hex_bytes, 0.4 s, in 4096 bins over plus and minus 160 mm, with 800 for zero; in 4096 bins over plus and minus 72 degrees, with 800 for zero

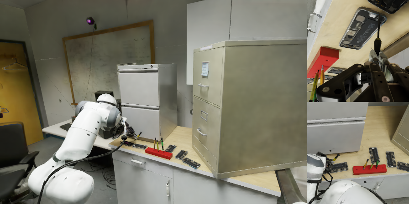R -173 596 1216, 65 76 8, -1 -9 100, 11. Camera 669, -1 23 97, 100 4 0

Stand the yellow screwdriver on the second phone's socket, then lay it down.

83976C8E38DAB1F963FFF
